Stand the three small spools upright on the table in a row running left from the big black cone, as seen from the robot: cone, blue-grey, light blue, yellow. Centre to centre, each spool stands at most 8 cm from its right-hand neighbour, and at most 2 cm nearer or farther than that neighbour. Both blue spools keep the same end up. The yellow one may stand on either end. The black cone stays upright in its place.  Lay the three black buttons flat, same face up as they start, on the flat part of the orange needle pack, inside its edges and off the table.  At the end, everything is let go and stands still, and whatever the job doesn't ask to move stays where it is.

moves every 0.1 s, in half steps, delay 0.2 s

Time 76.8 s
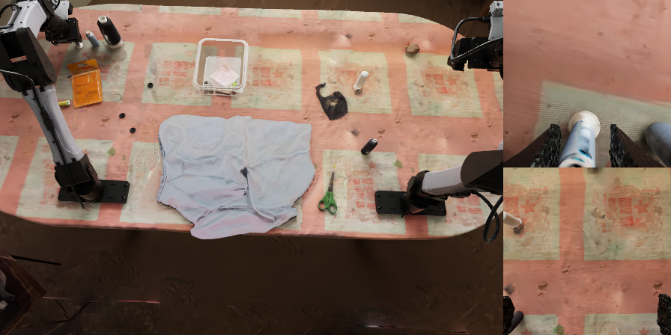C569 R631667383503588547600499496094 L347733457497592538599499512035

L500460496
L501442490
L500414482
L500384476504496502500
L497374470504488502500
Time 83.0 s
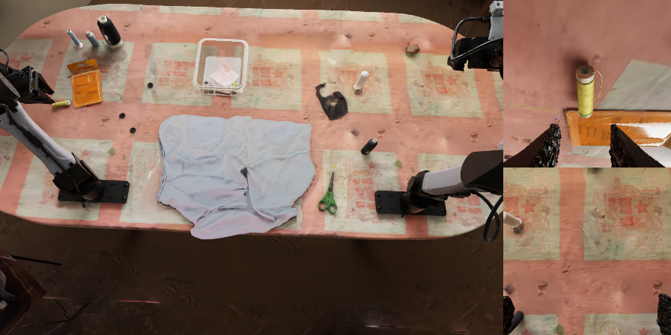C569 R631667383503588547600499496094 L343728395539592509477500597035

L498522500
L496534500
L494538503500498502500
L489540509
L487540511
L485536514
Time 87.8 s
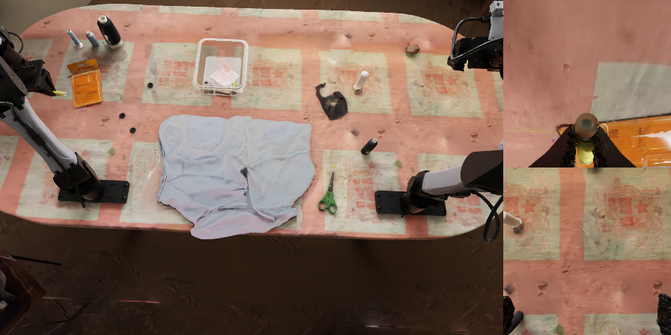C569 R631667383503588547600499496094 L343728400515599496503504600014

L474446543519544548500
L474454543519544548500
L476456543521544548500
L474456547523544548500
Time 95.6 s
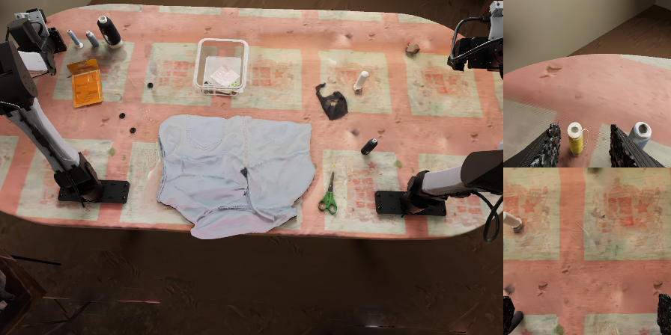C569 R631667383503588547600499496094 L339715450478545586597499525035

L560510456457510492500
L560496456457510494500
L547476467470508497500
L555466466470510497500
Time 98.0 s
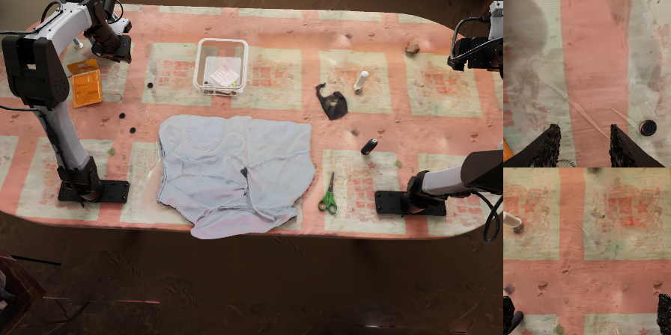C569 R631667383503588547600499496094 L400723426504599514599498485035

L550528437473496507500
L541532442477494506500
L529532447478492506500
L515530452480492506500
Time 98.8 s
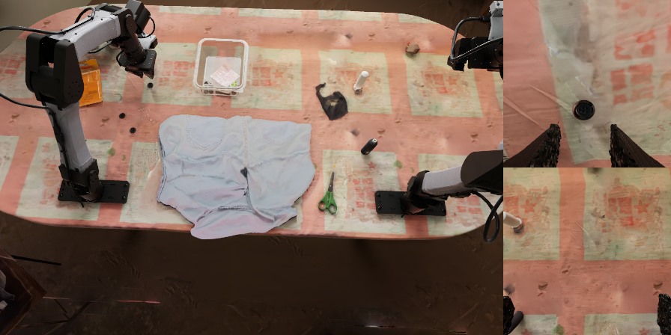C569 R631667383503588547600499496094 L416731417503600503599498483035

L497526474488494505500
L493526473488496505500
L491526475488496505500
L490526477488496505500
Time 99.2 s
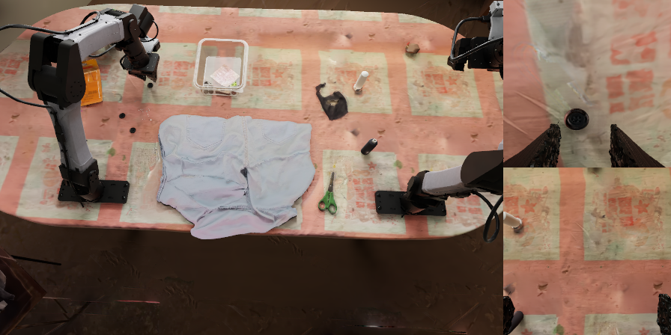C569 R631667383503588547600499496094 L417734416503600503599498484035

L488522477488496505500
L488516475486496505500
L488512475486496505500
L488510475486496505500
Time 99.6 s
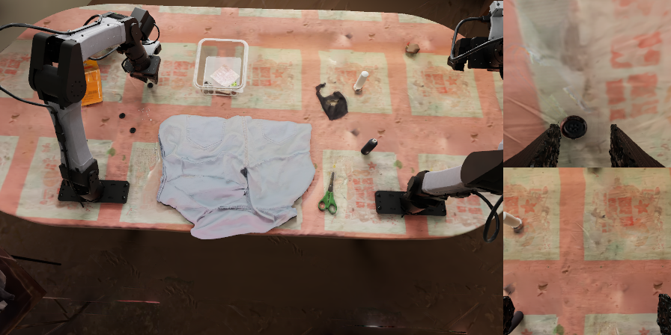C569 R631667383503588547600499496094 L417736416503600504599498484035

L488508475486496505500
L488508475488496505500
L488506477488496505500
L488504477488496505500
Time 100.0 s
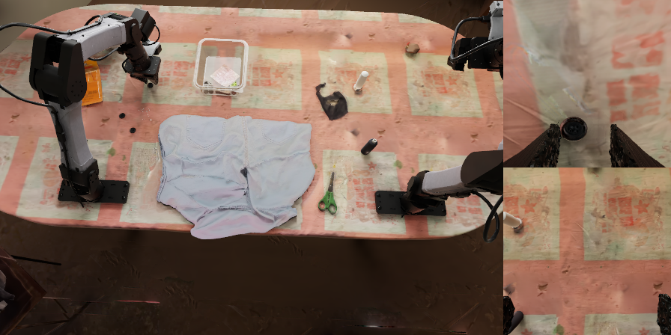C569 R631667383503588547600499496094 L417737416503600503599498485035

L490504479490498505500
L492502485492498503500
L495500492
L498498496
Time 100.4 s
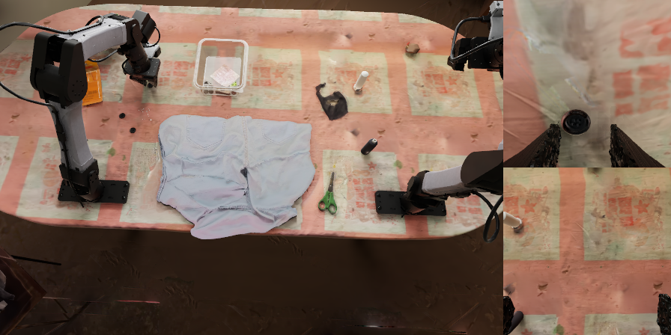C569 R631667383503588547600499496094 L416737414501600499599499486035

hold
hold
L500498504
L500498504
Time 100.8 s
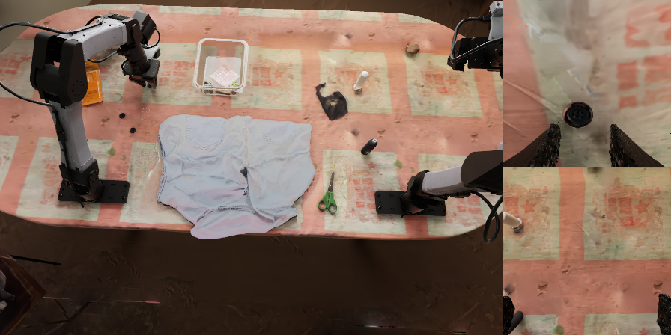C569 R631667383503588547600499496094 L416737413501600497599499486035

L500498504
L502498504
L502498504
L502498504
L500498504
L499500508
L499502510
L497502512
L496500517
L496496517
L497494514
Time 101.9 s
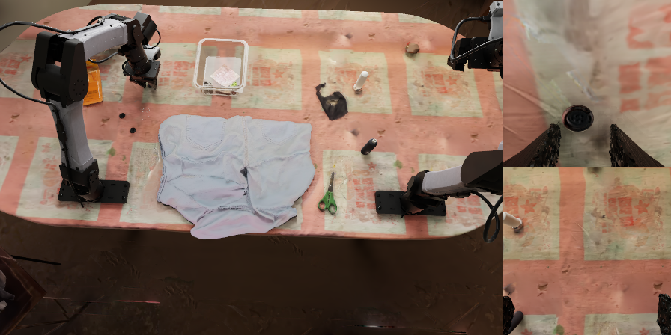C569 R631667383503588547600499496094 L415738413500600496599499486035

L501494510
L501494508
L501496508
L501496508
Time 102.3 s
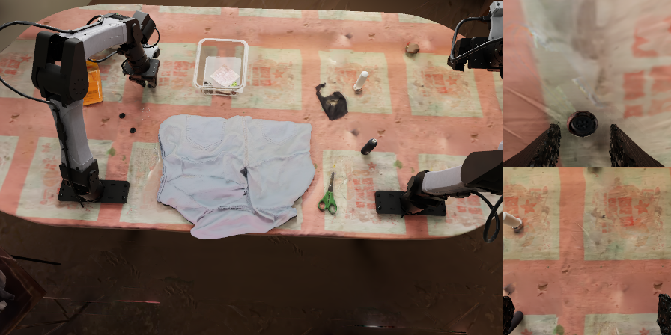C569 R631667383503588547600499496094 L415738414500600497599499487035

L501496506
L500498504
hold
hold
L500504500
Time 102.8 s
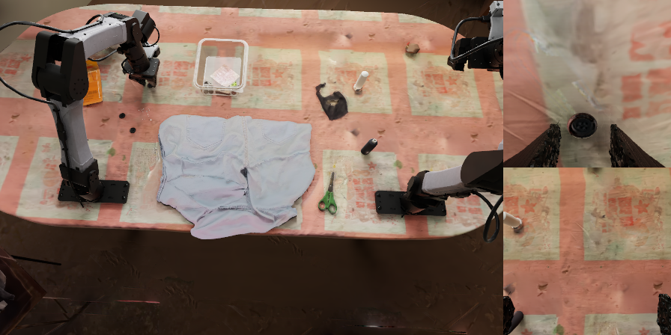C569 R631667383503588547600499496094 L415738415501600498599499486035

L500508500
L500510500
L500508500
L500508500
L500506500
L500506500
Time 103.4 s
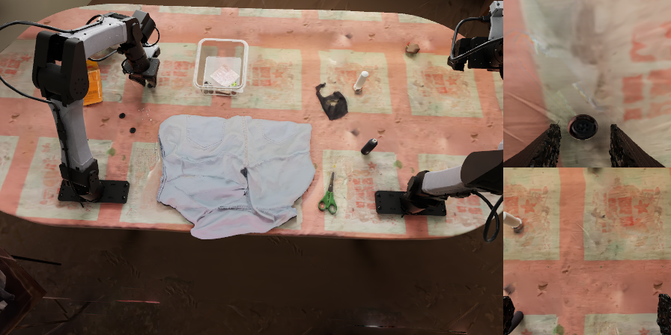C569 R631667383503588547600499496094 L415738415501600497599499486035

L500506500
L500508500
L500512500
L500516498
L500518498
L500514498
L500510498
L500510498
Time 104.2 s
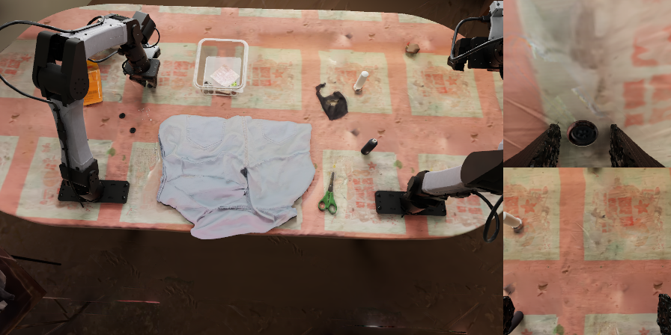C569 R631667383503588547600499496094 L415739415501600498599499486035

L500510498
L500510498
L500510498
L500510498
L500510498
L500510498
L500510498
L500510498
L500510498
L500510498
L500510498500500500495
L500510498500500500495
L500510496500500500494
L502510496500500500494
L501510494498500500494
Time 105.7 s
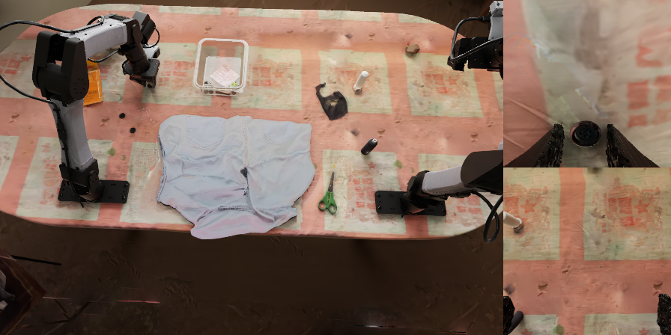C569 R631667383503588547600499496094 L414739415500600498599500486029

L505510493498500498494
L505510493498500498494
L505508493498500498494
L505510493498500498494
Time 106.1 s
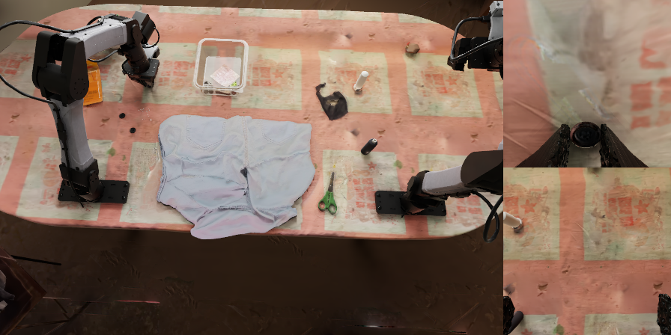C569 R631667383503588547600499496094 L414739415499600499599501486020

L503508492498500498494
L503510492498500498495
L503510492498500498495
L503492492498500498507
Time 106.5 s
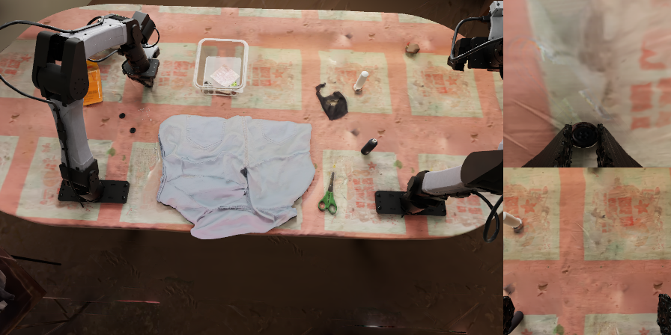C569 R631667383503588547600499496094 L414739416499600499599501486018

L501476492
L487458493498498498500
L472440497498494498500
L443436498498490498500
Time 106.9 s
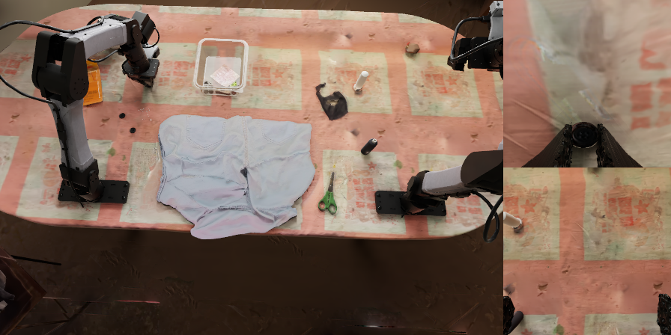C569 R631667383503588547600499496094 L414739416499600499599500486018

L424432501500486498500
L432432503504488498500
L434434502506490497500
L432438501506490497500
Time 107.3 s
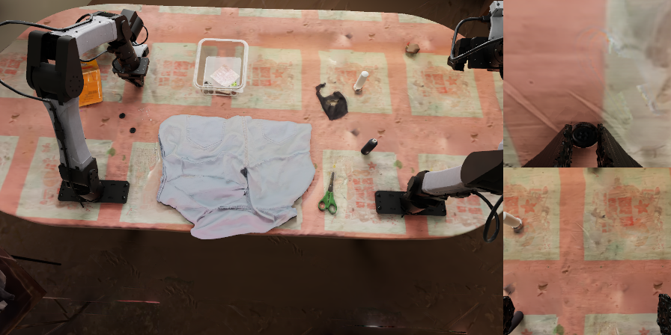C569 R631667383503588547600499496094 L402738416499600495600501495018

L428446499506490497500
L419450496504490498500
L415454494504488498500
L421456494504490498500
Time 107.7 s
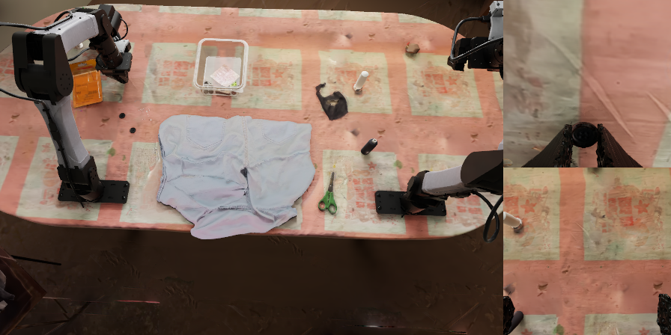C569 R631667383503588547600499496094 L390736417500600497600501502018

L423456493504492498500
L423456495504494498500
L428456499504496498500
L436460502
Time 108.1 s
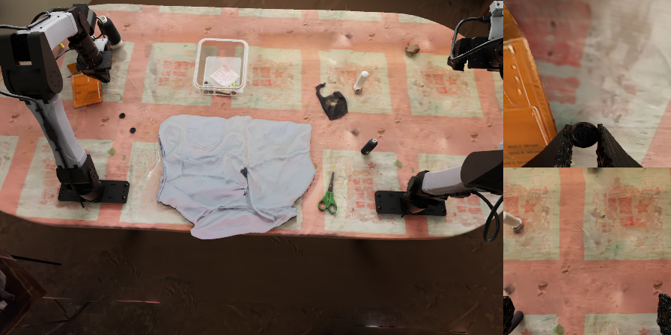C569 R631667383503588547600499496094 L377736417500600497600500510018

L448466505504502500500
L460474504
L474480503
L482488504
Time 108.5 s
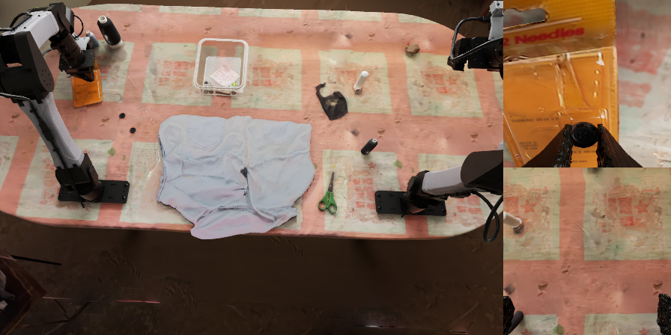C569 R631667383503588547600499496094 L365734417500600498599500513018

L488494503
L490496503
L490498505
L493500507
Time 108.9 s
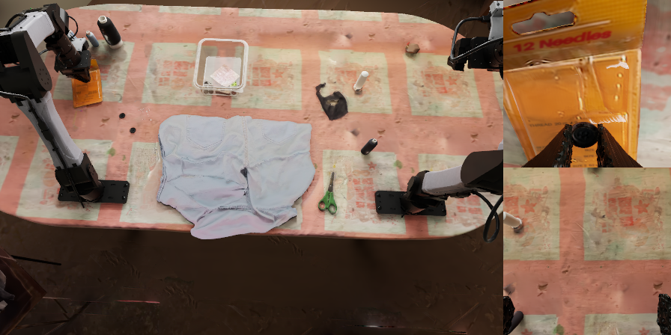C569 R631667383503588547600499496094 L362736417500600497599500512018

L497502508
L499506506
L498502504
hold
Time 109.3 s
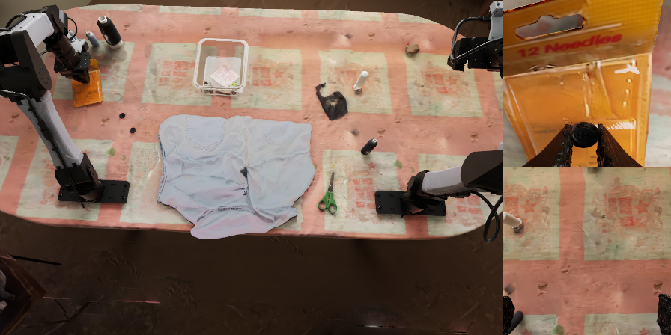C569 R631667383503588547600499496094 L362737418500600498599500512018

hold
hold
hold
hold
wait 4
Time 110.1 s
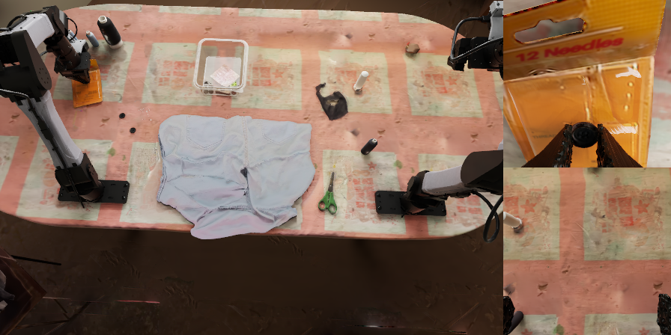C569 R631667383503588547600499496094 L361737417500600498599500511018

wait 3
L502496502500498500514
L502498502500498500511
L500498502500498500506
L496498500
L496498500
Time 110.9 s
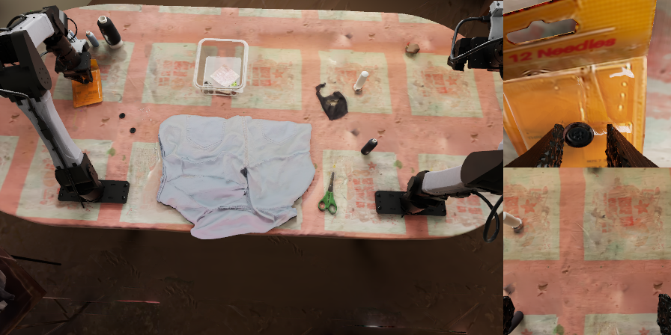C569 R631667383503588547600499496094 L362737418502600498599498511030

L496498500
L498480500
L500462500
L513448485500502502500
L529440465498504500500
L549444443498508500505
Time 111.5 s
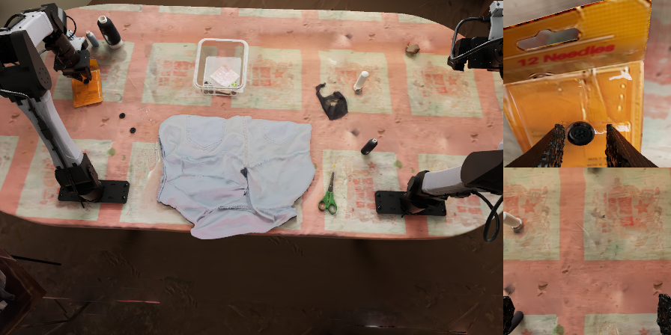C569 R631667383503588547600499496094 L362735419502600499599498511030

L565448429498510500505
L571462427498512500500
L571478427498510500500
L567488427498510500500
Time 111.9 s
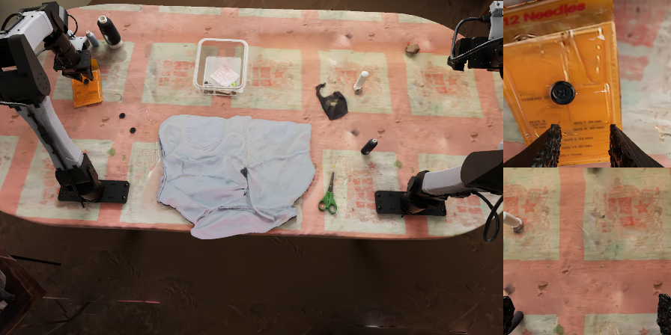C569 R631667383503588547600499496094 L369729412502600499600498506034

L569490429500510500500
L548486457506506501500
L548488461508506501500
L552494459510504501500
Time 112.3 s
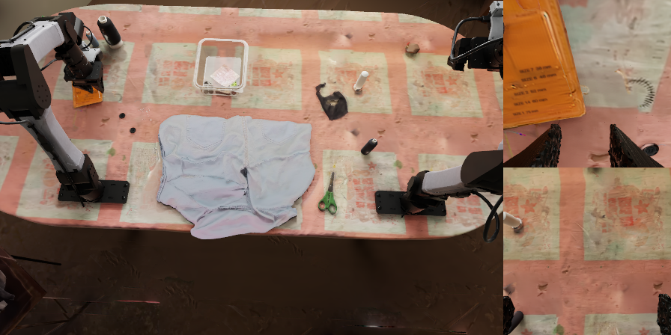C569 R631667383503588547600499496094 L379729400502600494600498500034

L565498443508508501500
L548494461508504501500
L541498470508502501500
L535506472508498499500
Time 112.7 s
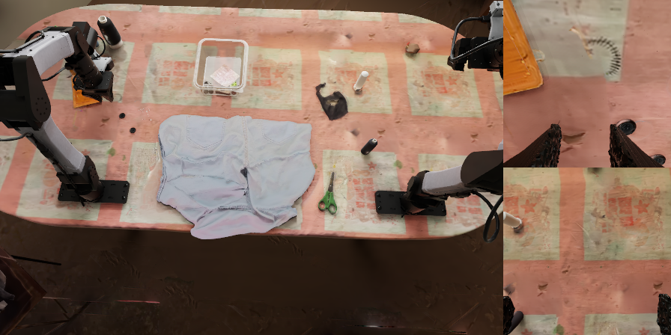C569 R631667383503588547600499496094 L388729392501600494600499495034

L539512464506500499500
L533506471508500499500
L525508484510498499500
L517510490510498499500
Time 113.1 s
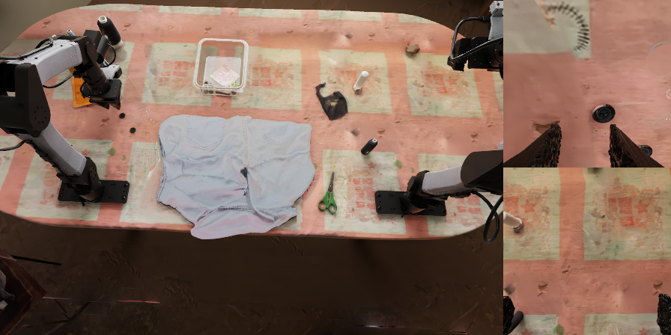C569 R631667383503588547600499496094 L393732388501600494600499494034

L515514492508498499500
L513512493508500499500
L512508495508500499500
L508510495508500499500
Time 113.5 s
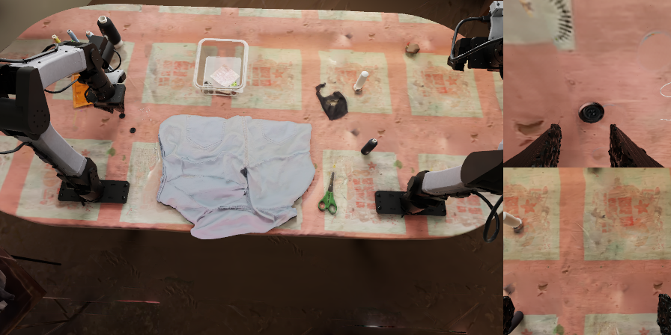C569 R631667383503588547600499496094 L394734386501600495600499495034

L506512497506500499500
L506514497506500499500
L506510497
L506510495
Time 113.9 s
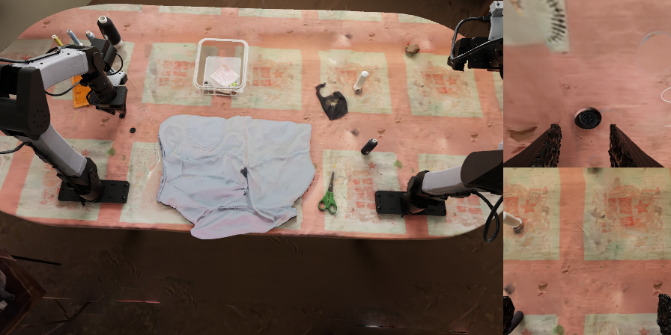C569 R631667383503588547600499496094 L395736386501600496600499495034

L505506493
L505506493
L505506491
L505506491
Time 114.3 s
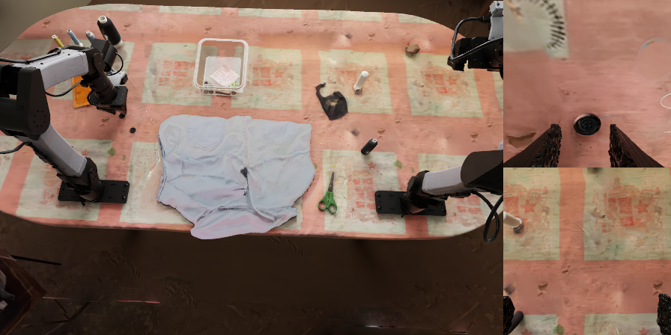C569 R631667383503588547600499496094 L395736387501600497600499495034

L503502492
hold
L500496502
L500494504
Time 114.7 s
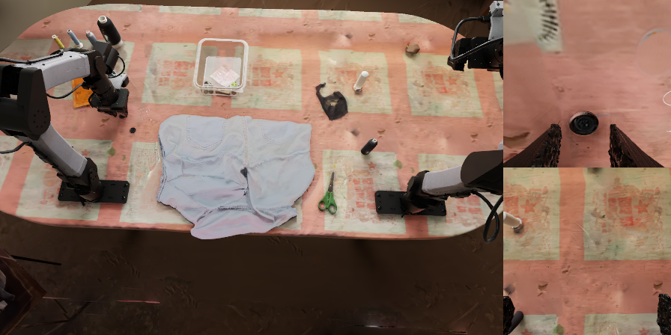C569 R631667383503588547600499496094 L395738385501600496600499495034

L500494502
L500496500
hold
hold
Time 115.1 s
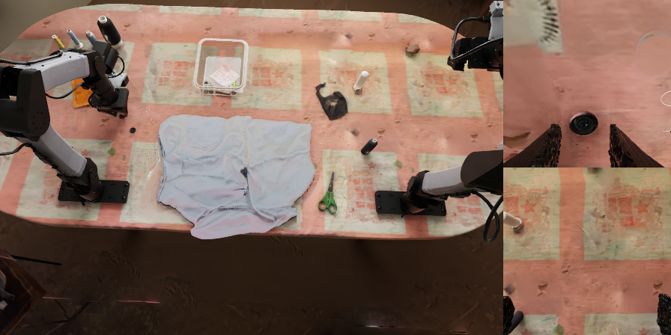C569 R631667383503588547600499496094 L395737386501600498600499495034

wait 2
L500506498
L500512498
L500514498
L500518498
L500520500
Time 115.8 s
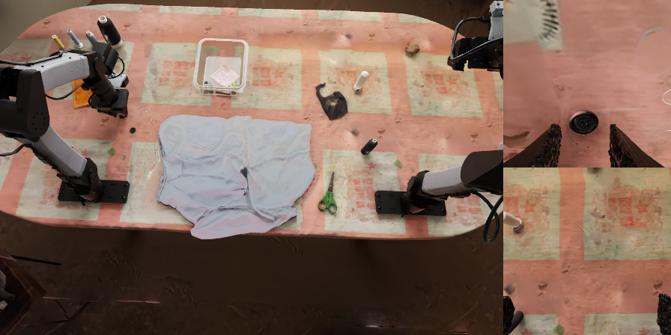C569 R631667383503588547600499496094 L395738385501600498600499495034

L500518500
L500514502
L500510502
L500510502
